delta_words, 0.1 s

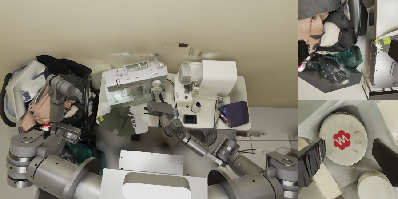R 59 1300 512, -20 33 92, -86 -52 0, 55. L -458 1252 452, 2 100 1, 99 -2 -14, 96. Camera 1458, 1 94 35, 100 -1 0

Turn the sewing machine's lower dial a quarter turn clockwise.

R left 1 down 2 tipright 1 close 1
